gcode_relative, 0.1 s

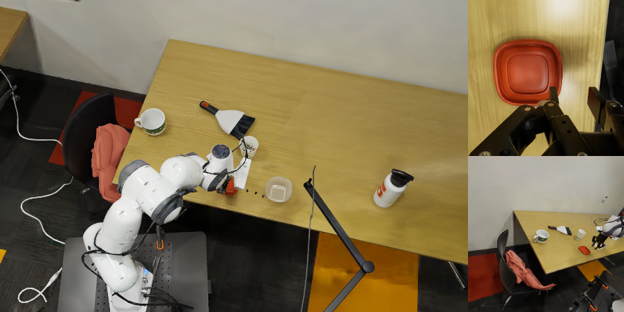R 369 -404 110, 1 -4 -100, -95 31 -2, 38. Camera -403 -391 1928, 45 -3 -89, -7 -100 0

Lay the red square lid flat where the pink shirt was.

G91 G1 X0.0 Y0.0 Z0.0 A0.2 B0.1 C-0.1 S37.9
